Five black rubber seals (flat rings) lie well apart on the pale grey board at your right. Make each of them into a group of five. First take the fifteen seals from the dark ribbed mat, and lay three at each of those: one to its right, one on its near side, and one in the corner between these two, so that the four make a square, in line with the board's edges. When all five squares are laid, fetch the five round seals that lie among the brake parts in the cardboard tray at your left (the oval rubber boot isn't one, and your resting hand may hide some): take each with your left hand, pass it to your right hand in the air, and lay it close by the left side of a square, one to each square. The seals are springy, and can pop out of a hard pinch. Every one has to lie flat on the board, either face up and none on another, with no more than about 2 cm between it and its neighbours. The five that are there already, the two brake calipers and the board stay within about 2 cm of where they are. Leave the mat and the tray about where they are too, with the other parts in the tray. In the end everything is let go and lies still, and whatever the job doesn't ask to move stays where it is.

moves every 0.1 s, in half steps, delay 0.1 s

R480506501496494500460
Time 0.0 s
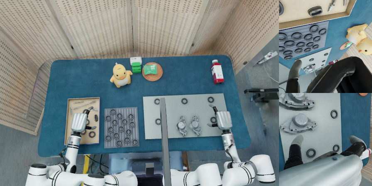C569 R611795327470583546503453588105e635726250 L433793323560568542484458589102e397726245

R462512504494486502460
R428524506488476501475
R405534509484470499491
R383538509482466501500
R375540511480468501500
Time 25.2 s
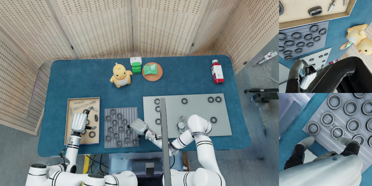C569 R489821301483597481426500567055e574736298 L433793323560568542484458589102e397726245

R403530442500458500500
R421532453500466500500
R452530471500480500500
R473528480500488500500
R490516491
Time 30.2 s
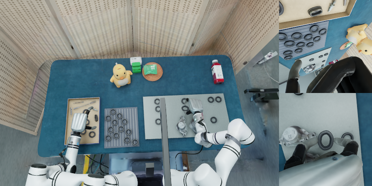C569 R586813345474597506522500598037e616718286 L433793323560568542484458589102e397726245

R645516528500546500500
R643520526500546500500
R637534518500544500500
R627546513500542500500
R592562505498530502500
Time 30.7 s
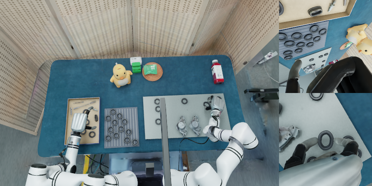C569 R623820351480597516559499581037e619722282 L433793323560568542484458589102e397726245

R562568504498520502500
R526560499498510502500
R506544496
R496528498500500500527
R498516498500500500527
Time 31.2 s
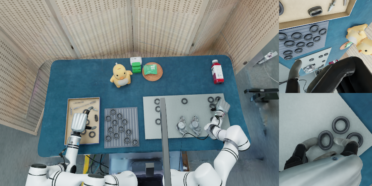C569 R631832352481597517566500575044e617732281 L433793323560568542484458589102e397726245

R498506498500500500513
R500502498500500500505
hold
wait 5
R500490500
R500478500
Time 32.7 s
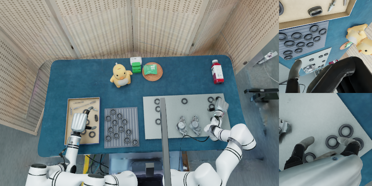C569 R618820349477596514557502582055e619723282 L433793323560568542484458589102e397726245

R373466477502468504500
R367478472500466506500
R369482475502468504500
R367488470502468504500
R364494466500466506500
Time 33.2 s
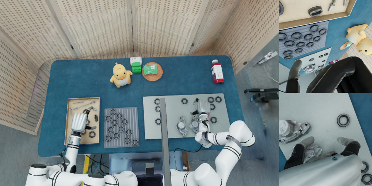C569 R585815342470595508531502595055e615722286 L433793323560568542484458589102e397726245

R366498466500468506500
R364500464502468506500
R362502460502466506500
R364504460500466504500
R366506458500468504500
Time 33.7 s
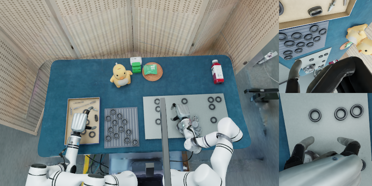C569 R551815332466594498502503600055e605729291 L433793323560568542484458589102e397726245

R366508458502468506500
R366512456502468506500
R366512456500468506500
R366516452500466506500
R368520452500466506500
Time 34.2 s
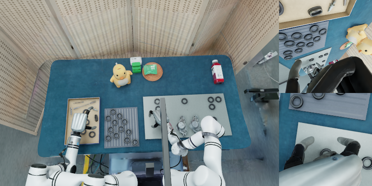C569 R517818321463592488474502596055e588738295 L433793323560568542484458589102e397726245

R375524451500468506500
R381526451502470504500
R402532458502474502500
R420532465500480504500
R453530481500488502500
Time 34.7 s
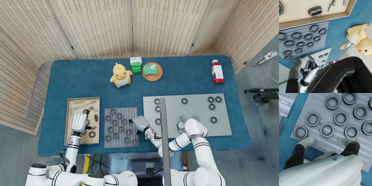C569 R492825311464591480453500588055e574744295 L433793323560568542484458589102e397726245

R473526488500492500500
R490516497
R496504498
hold
hold
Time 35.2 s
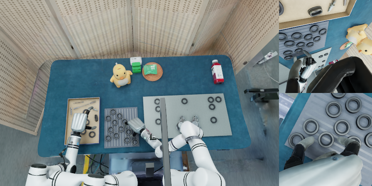C569 R487830309464591478449500586055e570748293 L433793323560568542484458589102e397726245

R500510500
R500522500
R500524498
R500518498
R500510498500500500489
R500506498500500500489
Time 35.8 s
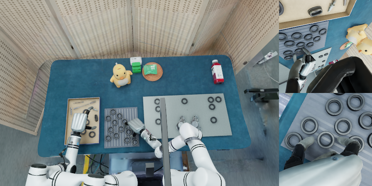C569 R487833309464591479449500586055e569750292 L433793323560568542484458589102e397726245

R500504500500500500489
R500504500500500500492
R500504500500500500494
hold
R500494498
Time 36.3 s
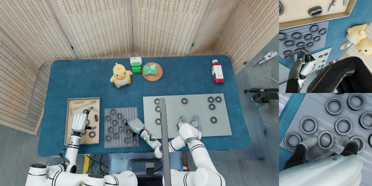C569 R486834309464591479449500586038e569750291 L433793323560568542484458589102e397726245

R500486498
R500458502
R502434506
R500454506e499464520
R500484506e493484510
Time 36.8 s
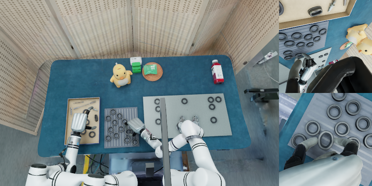C569 R486825309464591479449500586038e570745294 L433793323560568542484458589102e397726245

hold
hold
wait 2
R518488505500504500500
R533474510500508500500
R571470522500516500500
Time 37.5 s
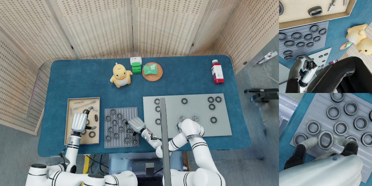C569 R489823309463591479451500587038e574742296 L433793323560568542484458589102e397726245

R600470530500524500500
R626474537500530500500
R632476540500530500500
R638482540500530498500
R638484540500532500500
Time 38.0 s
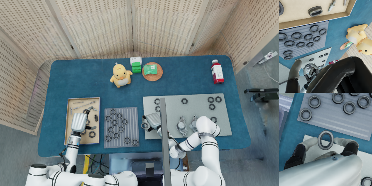C569 R519816318459591488472500596037e591737295 L433793323560568542484458589102e397726245

R638488538500532500500
R638490538502530498500
R638492536502530498500
R640494536500532498500
R640496536500532498500
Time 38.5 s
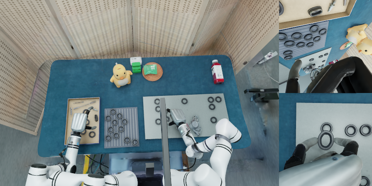C569 R554813327457590500501500600037e610729288 L433793323560568542484458589102e397726245

R638496538500530498500
R640500536500530498500
R640502536500530498500e542468460
R640506534500530498500
R638504536500530500500
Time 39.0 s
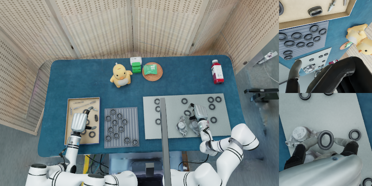C569 R589813337459590512528500596037e621721280 L433793323560568542484458589102e397726245

R638510536498530498500
R638512536500532498500
R634518536500532500500
R634524534500530500500
R624536531498528500500
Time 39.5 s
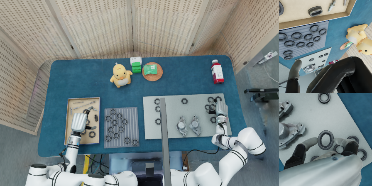C569 R625816347464590523553500585037e624721276 L433793323560568542484458589102e397726245

R617546529498526500500
R583556521500518500500
R555564513500512500500
R522558503498506502500
R504542498
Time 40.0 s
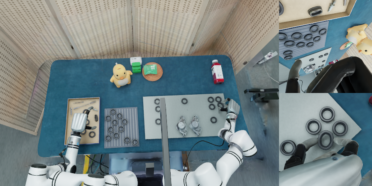C569 R645829352468591528566500575037e622732275 L433793323560568542484458589102e397726245

R498524498500500500527
R498514498500500500527
R500506500500500500513
R500502500500500500505
hold
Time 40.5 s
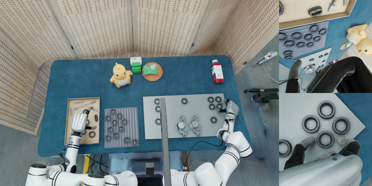C569 R645832352468591528566500576055e621736275 L433793323560568542484458589102e397726245

hold
R498490498
R498478498
R490452499500496498500
R476434499500492498500
R434432490502480494500
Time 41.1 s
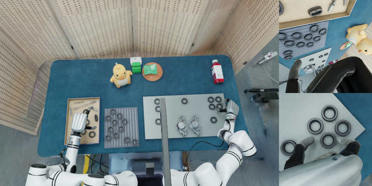C569 R641825351467591526563500578055e623729275 L433793323560568542484458589102e397726245

R399436478504468492500
R371452473502460492500
R369460473503458490500
R361472472505458490500
R361480470505458490500
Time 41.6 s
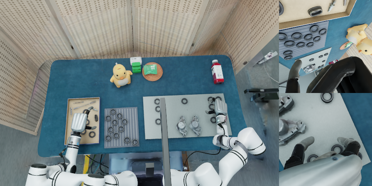C569 R610813344469593517533494594055e624719277 L433793323560568542484458589102e397726245

R357488470502456492500
R355490470502456492500
R355494470502456492500
R356498468502456492500
R356500468503456490500
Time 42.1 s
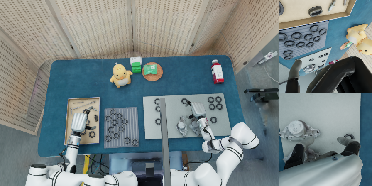C569 R577811337472596508497491600055e618720283 L433793323560568542484458589102e397726245

R354502468502456492500
R354504468500456492500
R354508468500456492500
R352510468500456492500e432518538
R356512466503456490500e426516534
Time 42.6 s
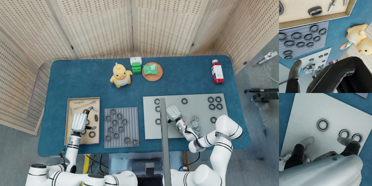C569 R537813328481598500454491588055e601724294 L433793323560568542484458589102e397726245

R356514466502458492500
R354516468500456492500
R356520468501456490500
R358524468503456490500
R360530464503456490500
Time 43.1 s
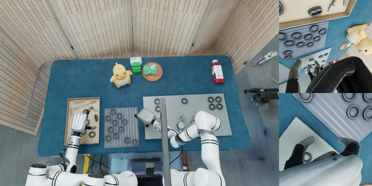C569 R500818320490599496423495564055e579726301 L433793323560568542484458589102e397726245

R366532466503458490500
R389536472500466492500
R411538477500472494500
R445536485500482496500
R471532490502490498500
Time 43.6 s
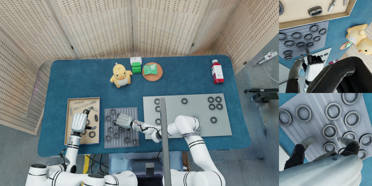C569 R475827315497600495409499541055e560731299 L433793323560568542484458589102e397726245

R490520495
R496506496
R500500500
hold
R500512502
R500522502
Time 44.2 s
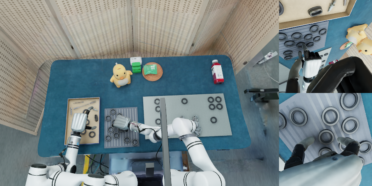C569 R473830314497600496408499539055e558735297 L433793323560568542484458589102e397726245

R500524498
R500518498
R500510498500500498489
R500506498500500498489
R500506498498500500489
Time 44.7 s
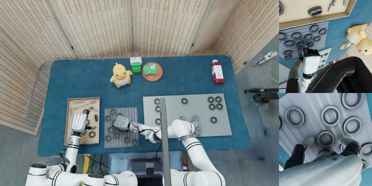C569 R473833314498600496408500540050e558738296 L433793323560568542484458589102e397726245

R502506500498500500493
R502504500500500500494
hold
R500494500
R500486500
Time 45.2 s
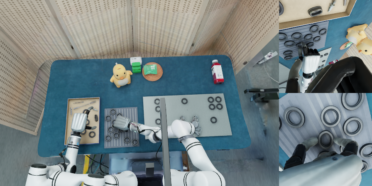C569 R473834314498600495408500539037e558737296 L433793323560568542484458589102e397726245

R500458502
R500434504
R498452506
R500484504
hold
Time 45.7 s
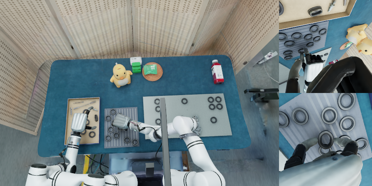C569 R473825314498600495408500540037e559729299 L433793323560568542484458589102e397726245

hold
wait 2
R518488507500504500500
R535474514502508498500
R574468530502520498500
R606468536500528498500
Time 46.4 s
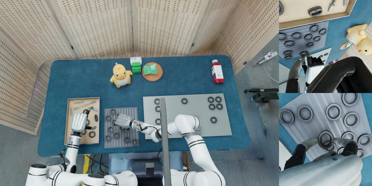C569 R481821316498600496411500545037e564725301 L433793323560568542484458589102e397726245

R630474541500534496500
R638476542502534496500
R642482540502536496500
R644484538502536496500
R644486532502534496500
